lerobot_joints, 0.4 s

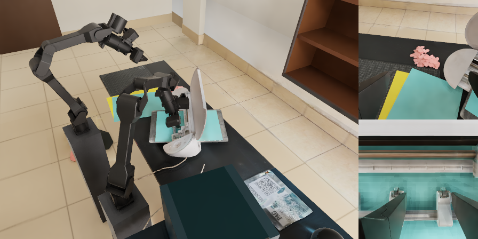R joints 33 118 92 -56 18 65, 377 -40 53, 26 -19 -95, -54 -84 2, 48. L joints 0 71 75 -44 -1 -1, 356 235 281, 77 2 -64, 2 -100 0, 85. Camera -116 -765 834, 43 62 -66, 82 -57 0
{"right_j1.pos": 33.5, "right_j2.pos": 118.4, "right_j3.pos": 91.6, "right_j4.pos": -56.2, "right_j5.pos": 17.6, "right_j6.pos": 65.1, "right_grip.pos": 55, "left_j1.pos": 0.3, "left_j2.pos": 70.8, "left_j3.pos": 74.9, "left_j4.pos": -44.2, "left_j5.pos": -0.5, "left_j6.pos": -0.5, "left_grip.pos": 99}

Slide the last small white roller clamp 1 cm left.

{"right_j1.pos": 33.9, "right_j2.pos": 118.5, "right_j3.pos": 92.9, "right_j4.pos": -57.0, "right_j5.pos": 17.5, "right_j6.pos": 65.7, "right_grip.pos": 56, "left_j1.pos": 0.3, "left_j2.pos": 70.8, "left_j3.pos": 74.9, "left_j4.pos": -44.2, "left_j5.pos": -0.5, "left_j6.pos": -0.5, "left_grip.pos": 99}
